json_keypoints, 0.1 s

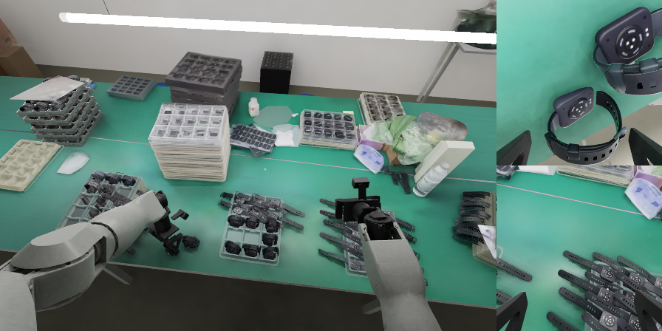R 589 -290 265, 77 -7 -63, 1 -99 11, 90. L 521 374 48, -33 -5 -94, -57 -78 24, 81. Base. Camera 158 59 994, 63 0 -78, 0 -100 0
{"right": {"points": [496.2, -282.0, 340.5, 588.4, -235.9, 258.3, 589.1, -344.7, 270.9]}, "left": {"points": [561.1, 379.8, 161.0, 492.3, 333.9, 60.3, 550.6, 413.1, 35.5]}, "base": [0.0, 0.0, 0.000]}

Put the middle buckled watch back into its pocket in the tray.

{"right": {"points": [496.3, -282.0, 340.7, 588.4, -236.0, 258.3, 589.1, -344.6, 270.9]}, "left": {"points": [561.1, 380.4, 160.9, 490.9, 333.0, 60.7, 551.5, 415.9, 35.0]}}
